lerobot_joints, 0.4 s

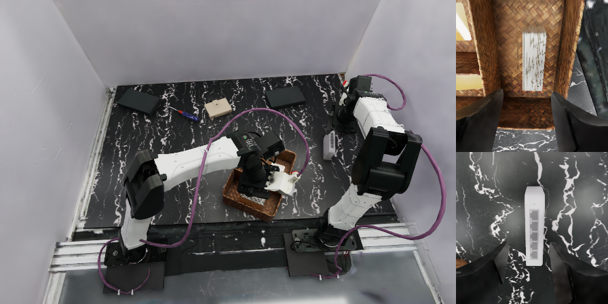R joints -17 98 74 -41 -2 -2, 363 -411 117, 42 -10 -90, -24 -97 0, 45. L joints -67 115 101 -62 14 49, 156 -83 122, -15 -32 -94, -90 44 0, 53. Camera -153 11 868, 51 -2 -86, -6 -100 -1
{"right_j1.pos": -16.6, "right_j2.pos": 97.7, "right_j3.pos": 74.0, "right_j4.pos": -41.2, "right_j5.pos": -2.1, "right_j6.pos": -2.2, "right_grip.pos": 50, "left_j1.pos": -66.5, "left_j2.pos": 114.8, "left_j3.pos": 100.5, "left_j4.pos": -62.2, "left_j5.pos": 14.4, "left_j6.pos": 48.7, "left_grip.pos": 58}

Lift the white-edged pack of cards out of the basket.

{"right_j1.pos": -16.7, "right_j2.pos": 97.7, "right_j3.pos": 74.0, "right_j4.pos": -41.2, "right_j5.pos": -2.1, "right_j6.pos": -2.2, "right_grip.pos": 51, "left_j1.pos": -66.9, "left_j2.pos": 115.1, "left_j3.pos": 101.3, "left_j4.pos": -63.2, "left_j5.pos": 15.4, "left_j6.pos": 49.1, "left_grip.pos": 58}
